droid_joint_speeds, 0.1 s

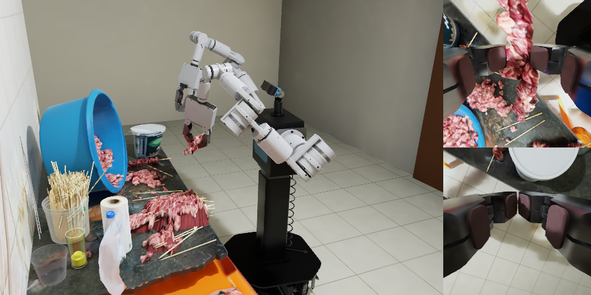R joints 63 48 141 66 -57 96 -17, 444 -467 1038, 34 4 -94, 48 -86 14, 17. L joints -47 98 0 -60 -137 82 57, 417 -102 947, 8 -42 -91, -72 60 -34, 21. Torso joints 20. Base. Head -5 62. Camera 743 1822 1640, -22 -91 -34, -97 24 0

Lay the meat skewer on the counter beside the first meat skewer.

[0.00, 0.00, 0.00, 0.00, 0.00, 0.00, 0.00, 0.83, 0.00, 0.00, 0.00, 0.00, 0.00, 0.00, 0.00, 0.80, 0.000, 0.000, 0.022, 0.07, 0.00, 0.00]
